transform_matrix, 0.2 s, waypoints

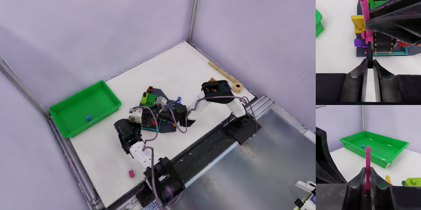R 333 153 163, 73 64 24, 66 -75 -1, 7. L 301 202 119, 60 -65 -46, -75 -66 -4, 12. Camera -167 411 1055, 45 -33 -83, -60 -80 0
right matrix: -0.174 0.660 0.731 0.333 -0.161 -0.751 0.640 0.153 0.971 -0.006 0.237 0.163; gripper: 0.007
left matrix: 0.280 -0.748 0.602 0.301 -0.366 -0.663 -0.654 0.202 0.888 -0.037 -0.459 0.119; gripper: 0.012

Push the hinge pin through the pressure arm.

right gripper: 0.000
left matrix: 0.300 -0.742 0.600 0.309 -0.357 -0.670 -0.651 0.194 0.885 -0.019 -0.466 0.123; gripper: 0.000
